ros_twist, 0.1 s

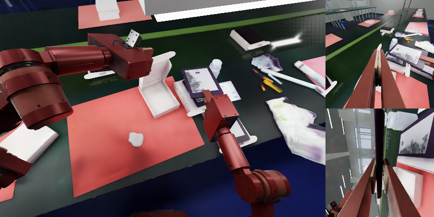R 677 -170 169, 98 10 -15, -14 -6 -99, 8. L 749 22 284, 65 -61 -44, -68 -73 1, 0. Base. Head 0 60. Camera 402 -2 560, 50 -4 -87, -3 -100 3

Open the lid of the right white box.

right_twist: {linear: {x: -0.056, y: 0.190, z: -0.130}, angular: {x: -0.37, y: 0.48, z: 0.78}}
right_gripper: {position: 0.000}
left_twist: {linear: {x: 0.000, y: 0.000, z: 0.000}, angular: {x: 0.00, y: 0.00, z: 0.00}}
left_gripper: {position: 0.000}
cmd_vel: {linear: {x: 0.000, y: 0.000}, angular: {z: 0.00}}
head: {pan: 0.00, tilt: 0.00}
